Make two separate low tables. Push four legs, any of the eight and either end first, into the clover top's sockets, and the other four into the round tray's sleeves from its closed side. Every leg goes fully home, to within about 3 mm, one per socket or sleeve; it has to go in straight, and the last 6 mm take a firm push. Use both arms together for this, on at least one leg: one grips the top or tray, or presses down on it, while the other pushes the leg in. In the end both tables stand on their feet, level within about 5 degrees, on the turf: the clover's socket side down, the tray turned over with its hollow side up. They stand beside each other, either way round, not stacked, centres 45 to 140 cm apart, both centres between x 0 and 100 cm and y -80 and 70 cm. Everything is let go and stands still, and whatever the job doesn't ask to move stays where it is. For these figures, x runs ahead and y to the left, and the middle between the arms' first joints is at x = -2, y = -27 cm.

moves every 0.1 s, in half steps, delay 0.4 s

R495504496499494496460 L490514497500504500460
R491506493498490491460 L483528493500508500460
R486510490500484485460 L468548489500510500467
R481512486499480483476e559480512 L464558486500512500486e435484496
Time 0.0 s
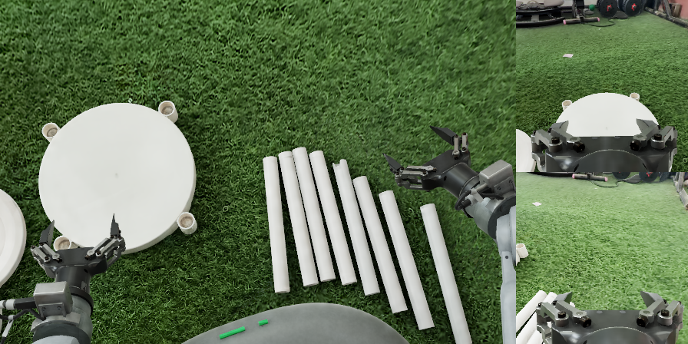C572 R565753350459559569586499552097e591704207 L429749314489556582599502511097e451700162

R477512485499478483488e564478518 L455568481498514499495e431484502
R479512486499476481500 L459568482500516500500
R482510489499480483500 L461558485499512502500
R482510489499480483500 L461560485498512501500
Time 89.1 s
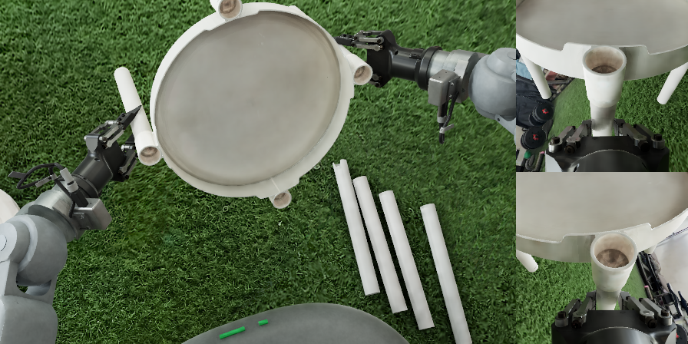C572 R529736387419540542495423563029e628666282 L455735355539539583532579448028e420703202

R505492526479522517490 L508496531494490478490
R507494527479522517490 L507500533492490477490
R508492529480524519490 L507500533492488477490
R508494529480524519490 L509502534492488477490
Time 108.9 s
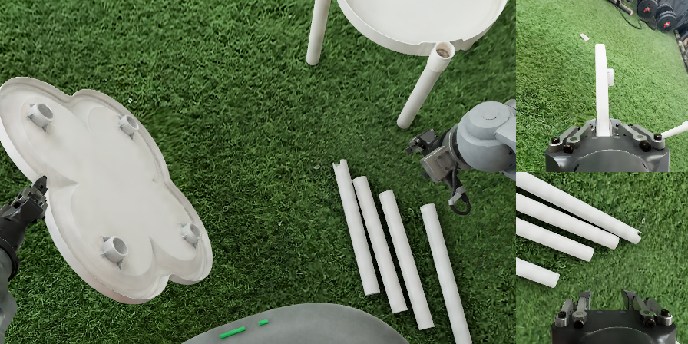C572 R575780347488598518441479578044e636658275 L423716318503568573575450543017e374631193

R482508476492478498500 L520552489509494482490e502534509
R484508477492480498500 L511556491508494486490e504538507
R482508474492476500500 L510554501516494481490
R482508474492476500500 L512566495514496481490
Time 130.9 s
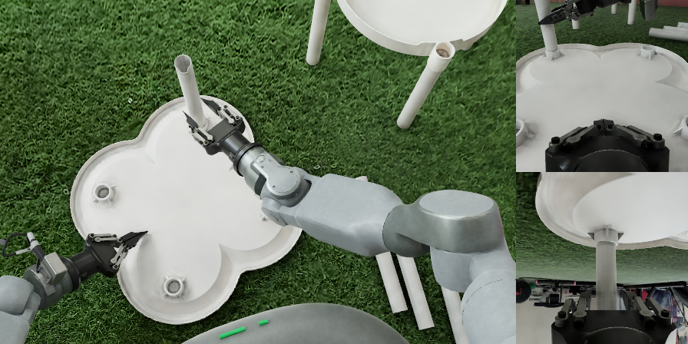C572 R468785381439533572424501436043e570696291 L446807321566553554563500423000e408694227

R537484463e563496482
R543498464487502494500e563492482
R555500466476508489500
R550492479482506491500
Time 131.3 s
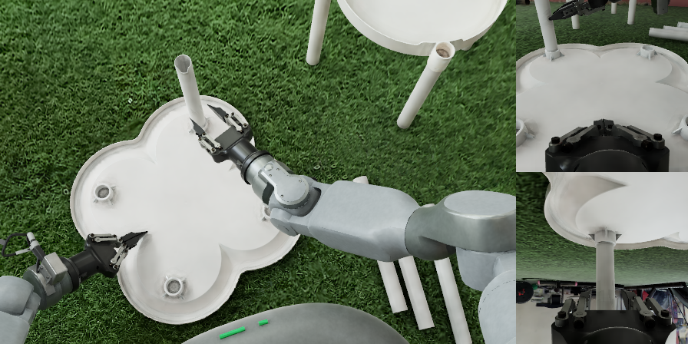C572 R473782375440535572423501436043e579695290 L446807321566553554563500423000e408694227

R549494474481506493500
R559500469476508489500
R546494476482506491500
R546494476482506491500
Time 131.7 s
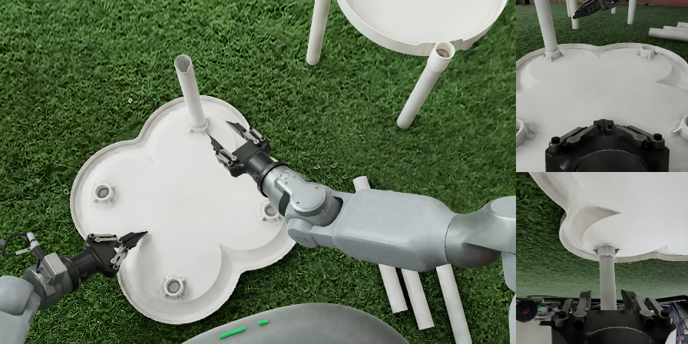C572 R482782366444546569422498438043e592692288 L446807321566553554563500423000e408694227

R554498469476506489500 Le508508494
R547494480482506491500 Le508508492
R549494482484506491500
R554498469476506489500
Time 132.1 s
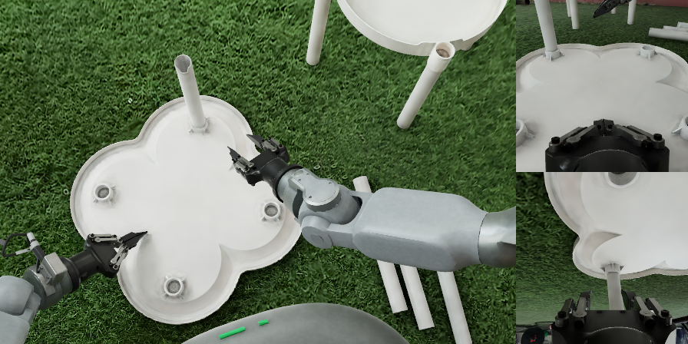C572 R492783359451560563419495442043e601688288 L446807321566553554563500423000e408694227

R547496480482506491500
R546492484484506489500
R557500468477508487500
R545496479482506491500
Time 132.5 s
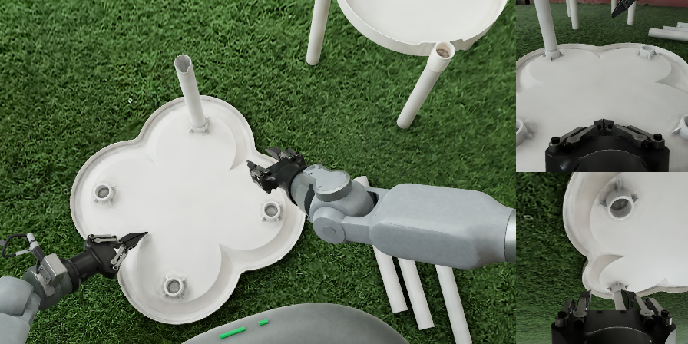C572 R502785352459574553416492446043e608683288 L446807320566552554563500423000e408694226

R547496482482506491500
R556500472477508487500
R546496484484506491500
R545496481484506491500
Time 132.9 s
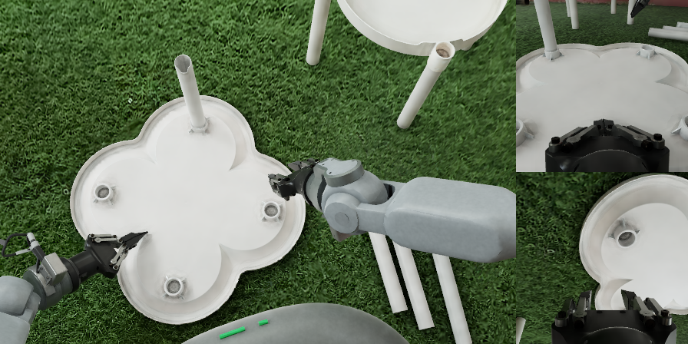C572 R512785346468585543413491451043e613679287 L446807320566553554563500423000e409695226

R556500470477508487500
R547498482482506489500
R546498484482506491500
R556502470477506487500 Le508506494
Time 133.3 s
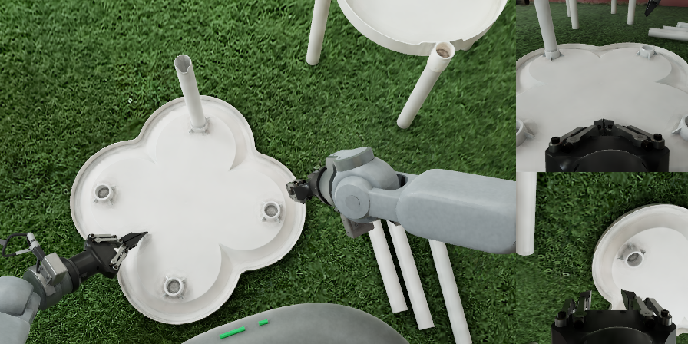C572 R522786339476592530411491456043e616676287 L446807320566553554563500423000e409695226

R550500483484506489500 Le508508494
R549500482482508491500
R558502471477508487500e505472518
R550500485482506489500e502470523
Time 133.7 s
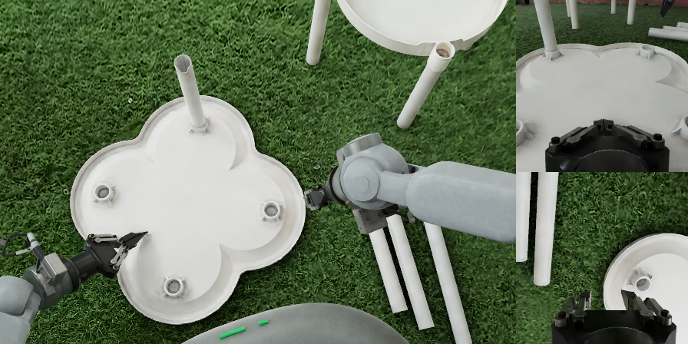C572 R531787332485598515408491461043e618673288 L446807320566553554563500422000e409695226

R555504476481504486500
R564508464475508485500
R552504479482506489500
R552504479482506489500e498474522
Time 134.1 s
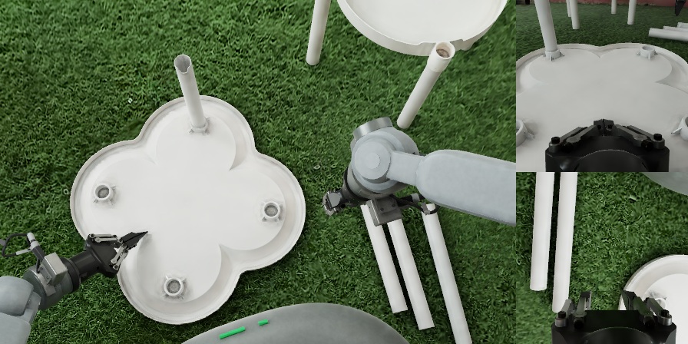C572 R541787326492600500406493467043e619670289 L446807320566552554563500423000e409695225

R556504470477508487500e494470528
R557506474481504486500
R545514479486504490500
R532516482488504492500
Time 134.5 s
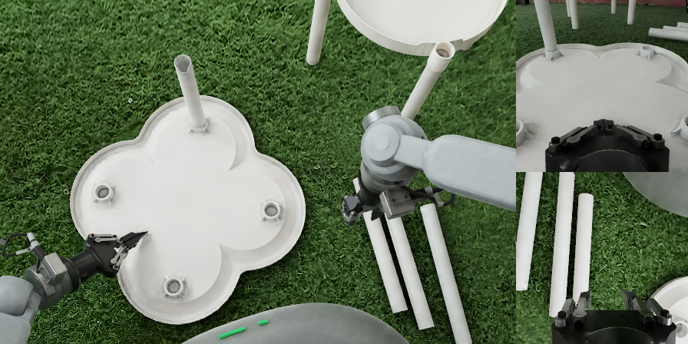C572 R551787320500599485404496471043e619667292 L446807320566552554563500423000e410695225

R531518486490504493500
R526514489491502493500
R516516494495500496500e481484524
R506518500
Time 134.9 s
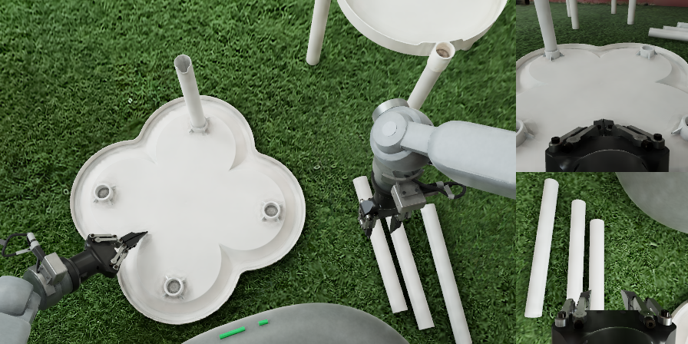C572 R559789314506596472403499475043e618663296 L446807320566552554563500423000e410696225

R507518498 Le508506494
R504516501 Le508508494
R502516501e483490518
R502516501e479486523
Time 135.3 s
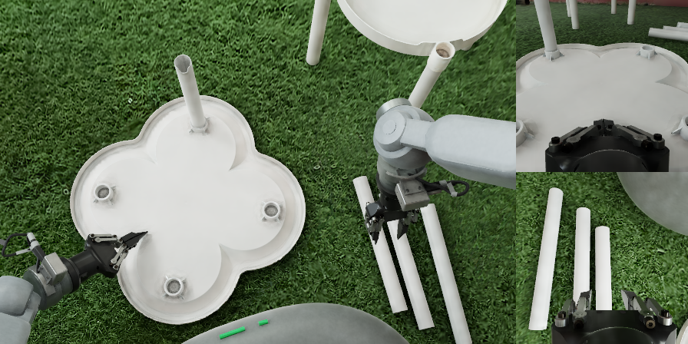C572 R563792312508594467403500477043e614659301 L446807320566552554563500423000e410696225

R506512500
R507508498
R503502503
hold
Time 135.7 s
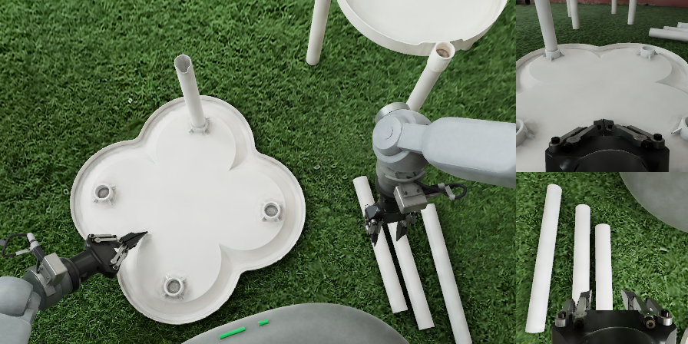C572 R563795312508594467403500477043e612659303 L446807320566552554564500423000e410696224

hold
hold
hold
hold
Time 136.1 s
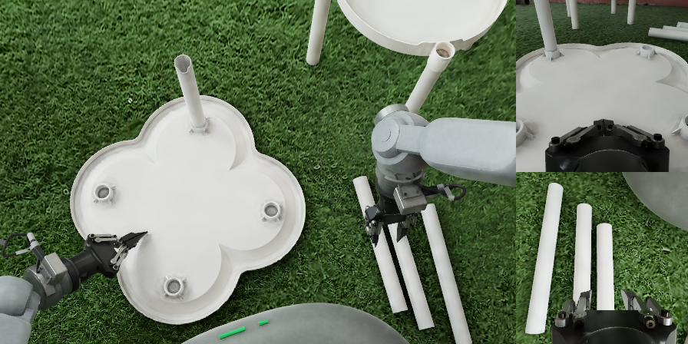C572 R563796312508594467403500476043e611659304 L446807320566553554563500423000e410696224

hold
R499516502
R499534502
R499542498
R499538498e466510518
R498524499e469498521
R504520499
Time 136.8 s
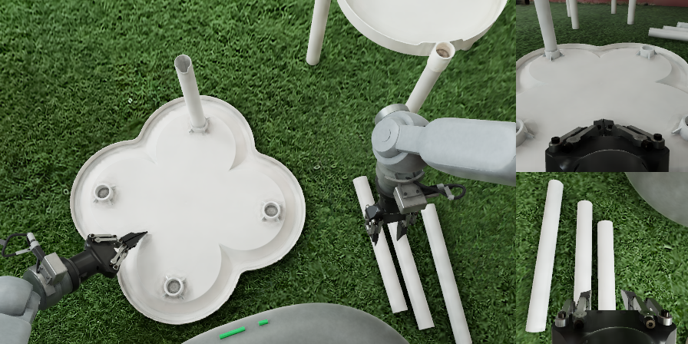C572 R563798313508594468403500476043e610659305 L446807320566553554563500423000e410696224

R502520499
R501518498
R501512496e479492517
R501512496e474490518
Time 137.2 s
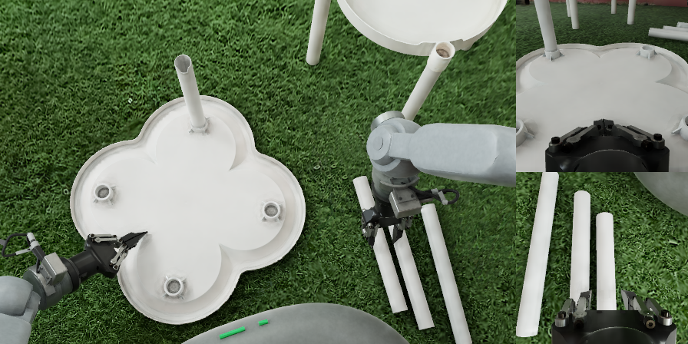C572 R563804313508594467403500477043e604661307 L446807320566553554563500423000e410696224

R506512500
R503514497
R499516498
R499510496499500498460e483500510
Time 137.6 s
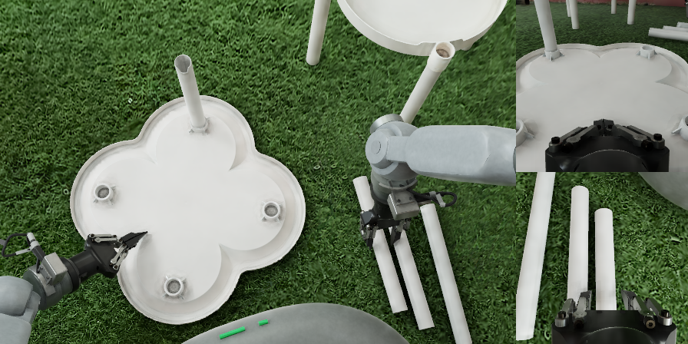C572 R563807313508594467403500477043e602662308 L446807320566553554563500423000e410696224

R501504496501500498460e487494509
R500500500500500500469
R501500496500500500473
R502500499500500500473
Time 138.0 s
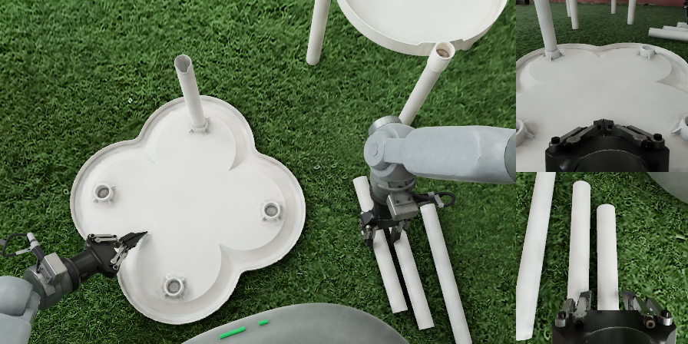C572 R563810313508594467403501477037e599662309 L446807320566553554563500423000e410696224

R501500498500500500473
hold
hold
hold
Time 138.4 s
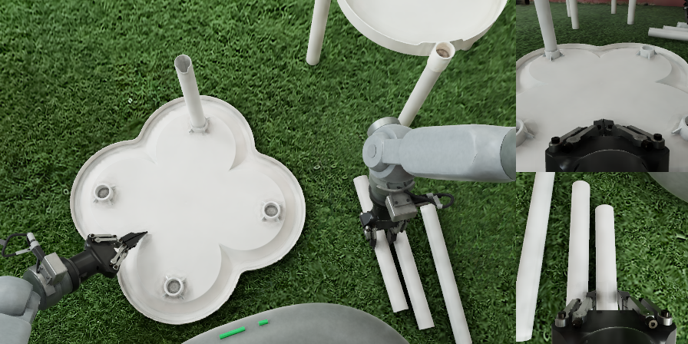C572 R563810313509594468403501477029e598661310 L446807320566553554563500423000e410696224

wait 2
R500480500
R500458500
R491436504501498502490
R482424503503498505490e528438510
R457438507510496509490e518446509
R444458507514490510490
R435466501513488514490
R431468510515490514490
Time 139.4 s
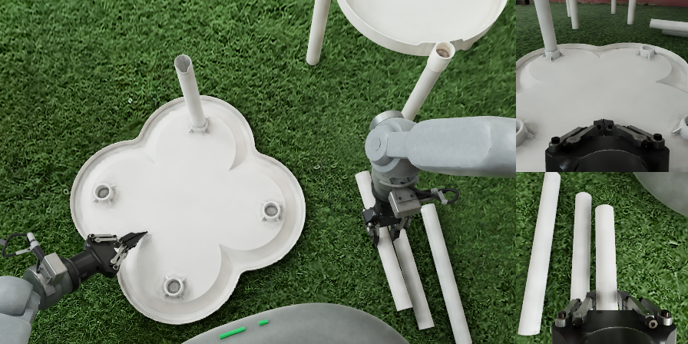C572 R562800313508594468403501476029e602655311 L446807320566553554563500423000e410696224

R428470513517492515490
R423470514517490515490
R452480507509494511490
R452480509509494511490
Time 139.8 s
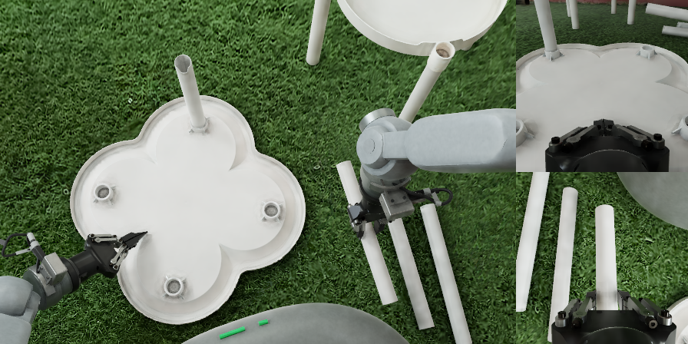C572 R552792315503598478405496470029e604648312 L446807320566553554563500423000e410696224

R440476514515492513490
R423468514517490515490
R448478506510492509490
R450480509510492509490
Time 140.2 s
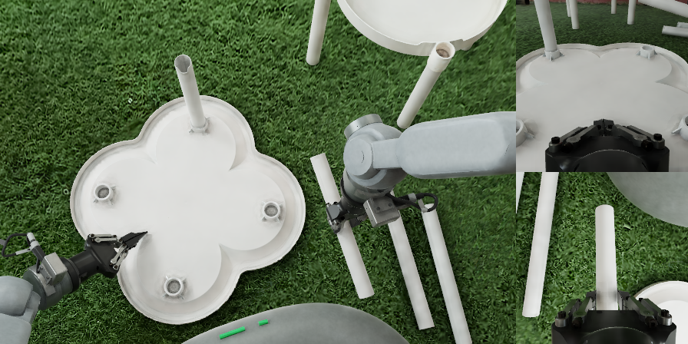C572 R540788317495599487407491465029e605646312 L446807320566553554563500423000e410696224

R437476516515492513490
R422468513517490515490
R448478506509492511490
R448480506509492511490
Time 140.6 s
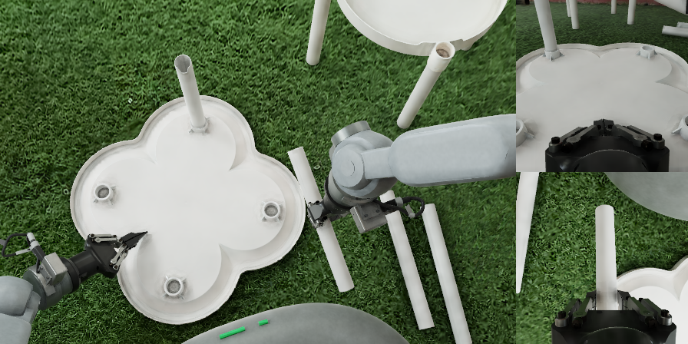C572 R530783319489599496410488459029e604646313 L446807320566553554563500423000e410696224

R438476514515492513490
R422470511517490515490
R448480506510492509490
R450482507510492509490e494514500
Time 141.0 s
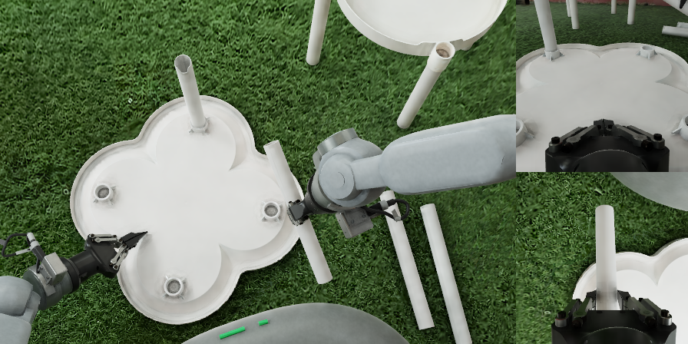C572 R519779322481598505413485453029e602646314 L446807320566553554563500423000e410696224

R436478513515492513490e492518500
R423474510516490517490
R448482506509492511490
R451486505510494509490
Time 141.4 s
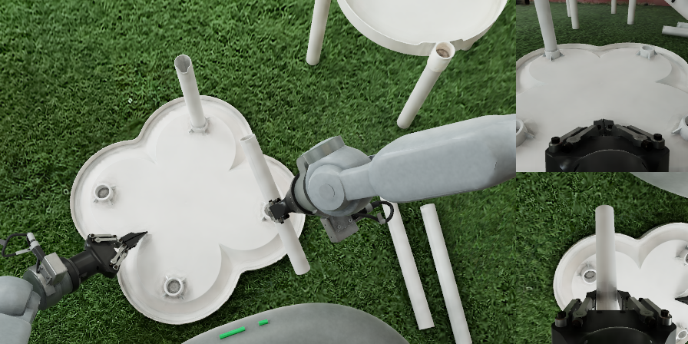C572 R508775324473596513417484446029e600646315 L446807320566553554563500423000e410696224

R435482511515492513490
R421478509517488515490
R448486506510492509490
R450490507510494509490
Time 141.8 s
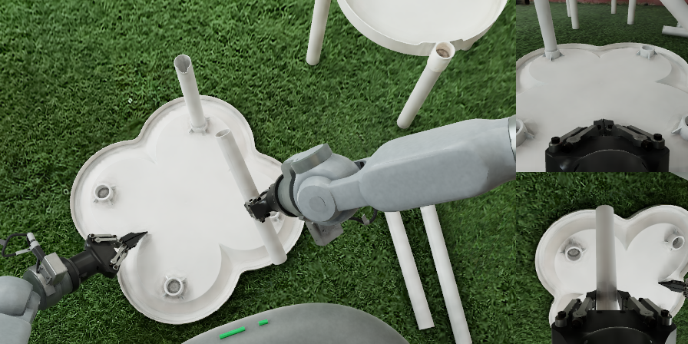C572 R497771327465591520421483441029e598649315 L446807320566553554563500423000e410696224

R436486513515492514490
R422484511517490515490e473530501
R450490507510494509490e482522499
R448490508509494511490
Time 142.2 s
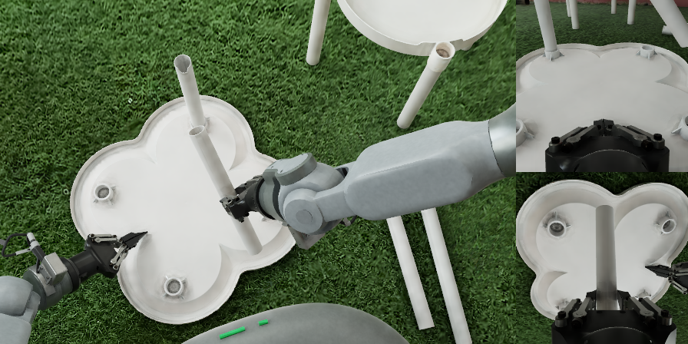C572 R486768329457586526426483434029e593651316 L446807320566553554563500423000e410696224

R433488517515490513490
R424490512517488515490
R451494505510494509490
R455498504510494507490
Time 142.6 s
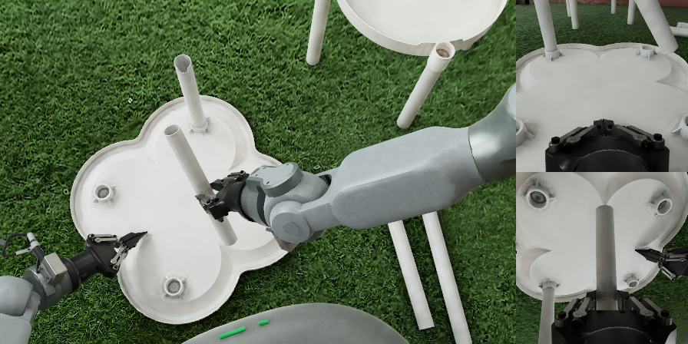C572 R475766331448579532432483429028e589655317 L446807320566553554563500423000e410696224

R435492511515490513490
R425492510517490515490e460534493
R453498506510494509490e477526494
R450494507510494509490
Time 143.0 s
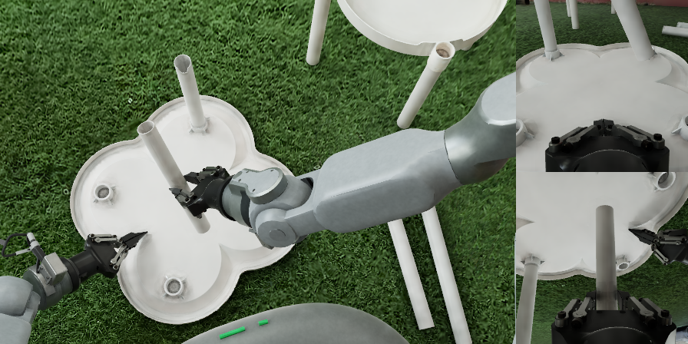C572 R463764333440571536437485424028e583659317 L446807320566553554563500423000e410696224

R433486517517492513490
R422488511517490515490
R451496505510492509490
R452496509510494509490
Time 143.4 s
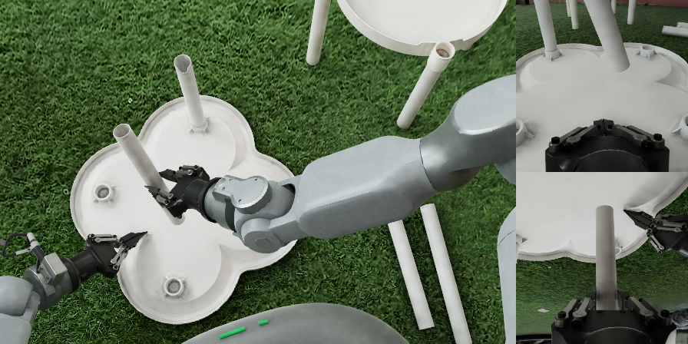C572 R452763335433563539443488419028e576663316 L446807320566553554563500423000e410696224

R437494511515492513490
R425492510519490514490e454540479
R453496506510492507490e476530483
R456494510508496508490
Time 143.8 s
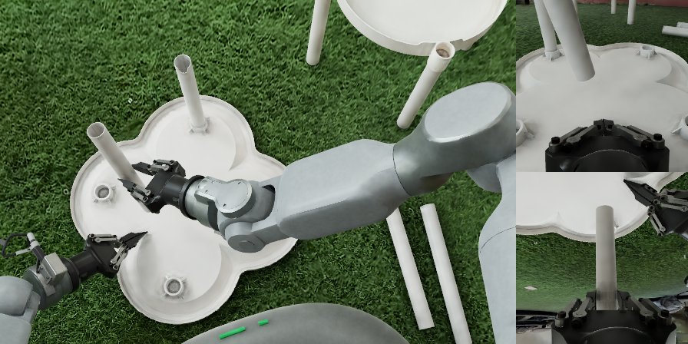C572 R440761338425553540448492415028e569667315 L446807320566553554563500423000e410696224

R446490516513494512490
R444494507511492511490
R465498507507496506490
R482510505505498504490e491530479
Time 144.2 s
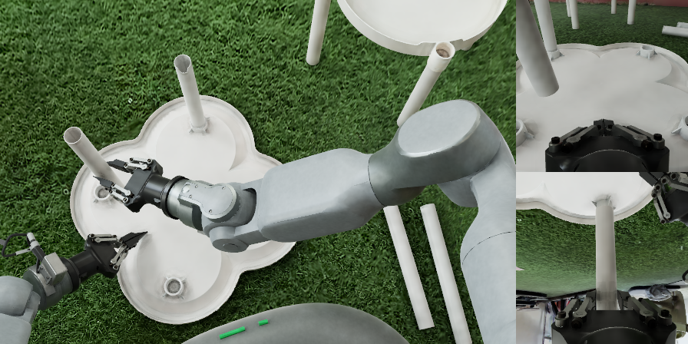C572 R429760339419543540454497411028e562673313 L446807320566553554563500423000e410696224

R485520500e495536474
R490524506
R490508507
R493506502
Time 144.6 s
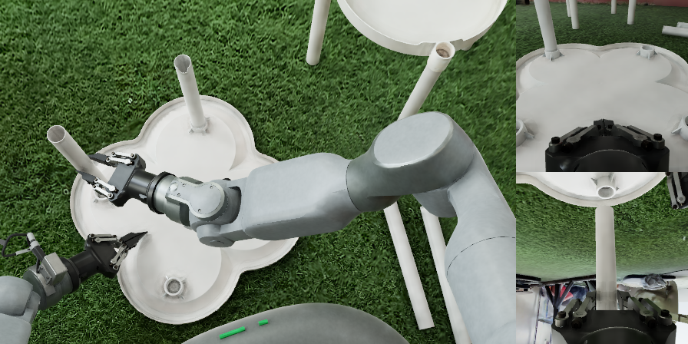C572 R421760341415536540458500409028e556676310 L446807320566553554563500423000e410696224

R496508501e500522484
R496512499e502524480
R499512504
R498512506
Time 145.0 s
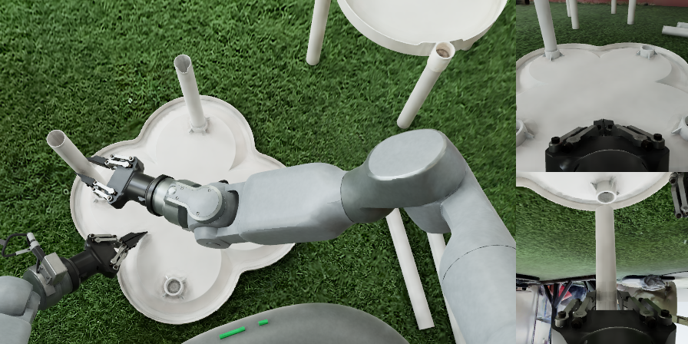C572 R420764341415535540458501409028e555681306 L446807320566553554563500423000e410696224

R494504500
R494500500
R496496501e502510492
R496496501e504510493
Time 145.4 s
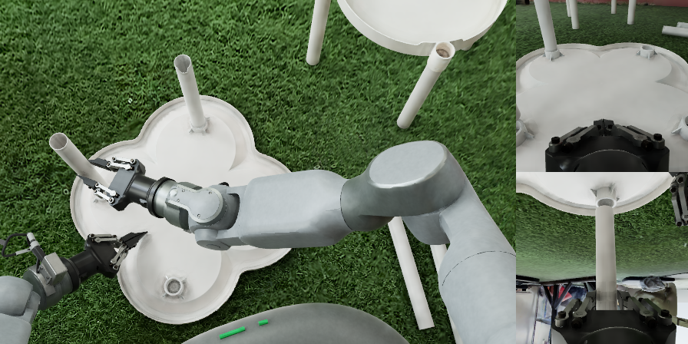C572 R420767341415535540458501409028e556684304 L446807320566553554563500423000e410696224

hold
hold
hold
hold
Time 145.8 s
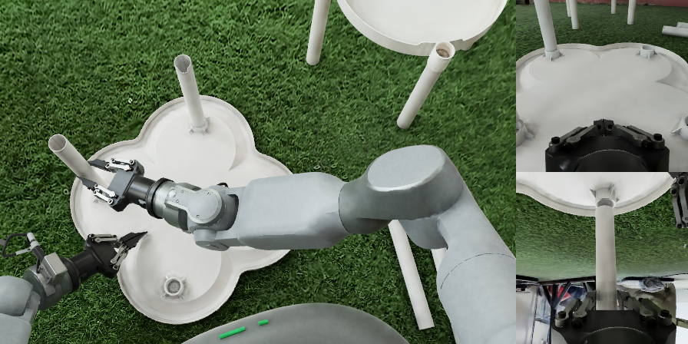C572 R419767341415535540458501409028e555685303 L446807320566553554563500423000e410696224

hold
hold
hold
hold
R499504496
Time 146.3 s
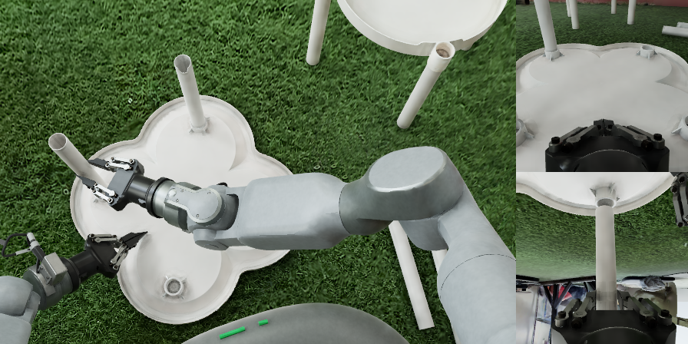C572 R419767341415535540458500409028e555685303 L446807320566553554563500423000e410696224

R497508495
R497510495
R499508498
R499506498e502516486
R499506498e504516485
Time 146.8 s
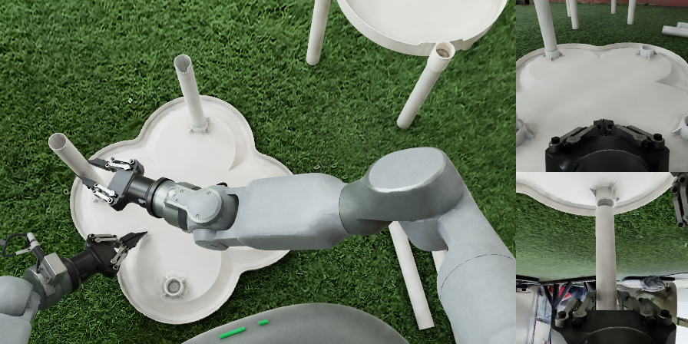C572 R419768341415535540458501409028e555686302 L446807320566553554563500423000e410696224

R501504502
R502504507
hold
hold
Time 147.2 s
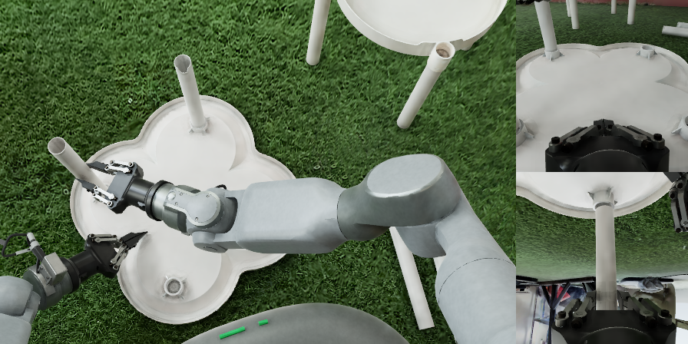C572 R419769340415535539458501409028e555687301 L446807320566553554563500423000e410696224

hold
hold
R496496499
R496496501
